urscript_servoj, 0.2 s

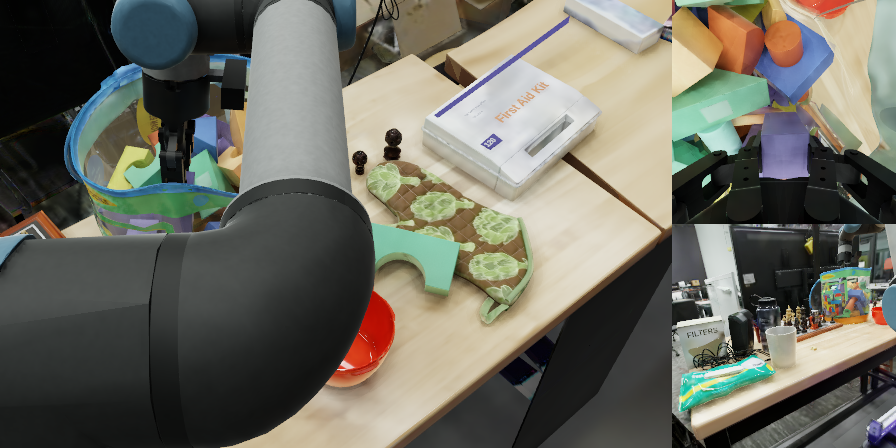R joints -216 -60 68 -81 -83 88, 598 -239 233, -17 26 -95, -79 54 29, 31. Camera -5 -1 892, 50 -41 -76, -63 -78 0
servoj([-3.7764, -1.0509, 1.1896, -1.4104, -1.4570, 1.5421])
rq_move(162)

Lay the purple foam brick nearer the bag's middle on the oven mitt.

servoj([-3.7828, -1.0403, 1.1376, -1.3670, -1.4596, 1.5384])
rq_move(254)
